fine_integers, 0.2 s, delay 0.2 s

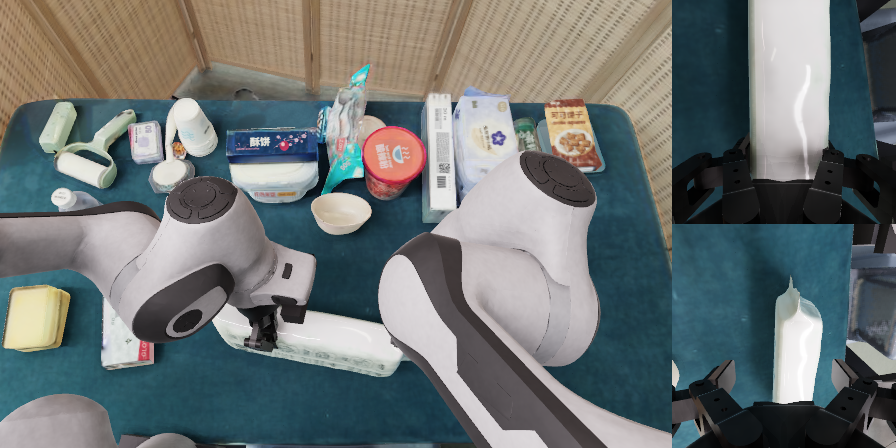R 285 -79 208, -20 24 -95, -98 -1 21, 85. L 257 99 119, -21 -18 -96, -98 6 21, 48. Camera 156 10 852, 36 2 -93, 13 -99 2
28484,-7923,20794,-21553,21958,4991,8490,25672,9933,11861,19791,-20597,-234,4771

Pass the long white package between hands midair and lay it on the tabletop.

28499,-7942,20808,-21550,21950,4984,8487,25831,6034,13742,19960,-19896,131,793
